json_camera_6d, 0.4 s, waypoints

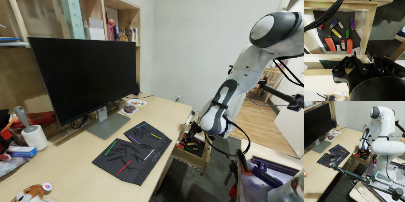R 230 256 807, -34 76 56, -48 37 -80, 48. Camera 526, 6 -89 -45
{"arm": {"position": [0.230, 0.256, 0.807], "rotation": [0.806, 0.542, -0.238, -0.481, 0.366, -0.797], "gripper": 0.048}}

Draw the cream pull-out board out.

{"arm": {"position": [0.200, 0.261, 0.746], "rotation": [0.789, 0.571, -0.226, -0.492, 0.369, -0.788], "gripper": 0.048}}
